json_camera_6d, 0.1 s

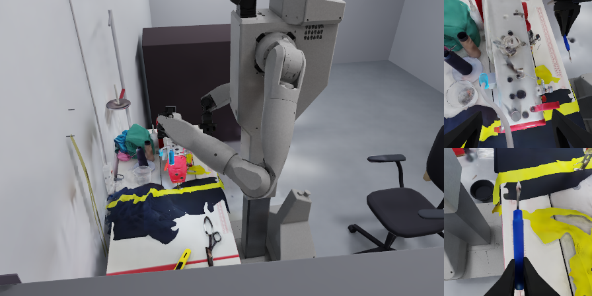R -75 -41 1900, 6 97 -23, -100 5 -6, 8. L -222 -63 1562, 0 18 98, 100 1 0, 65. Base. Camera 1170, 0 -83 -56
{"right": {"position": [-0.075, -0.041, 1.900], "rotation": [0.052, -0.229, -0.972, -0.997, 0.045, -0.064], "gripper": 0.008}, "left": {"position": [-0.222, -0.063, 1.562], "rotation": [0.006, -0.983, 0.182, 1.000, 0.007, 0.003], "gripper": 0.065}, "base": [0.000, 0.000, 0.000]}

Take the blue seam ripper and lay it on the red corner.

{"right": {"position": [-0.071, -0.033, 1.882], "rotation": [0.044, -0.224, -0.974, -0.998, 0.044, -0.055], "gripper": 0.000}, "left": {"position": [-0.199, -0.053, 1.549], "rotation": [0.004, -0.988, 0.152, 1.000, 0.005, 0.004], "gripper": 0.066}, "base": [0.000, 0.000, 0.000]}
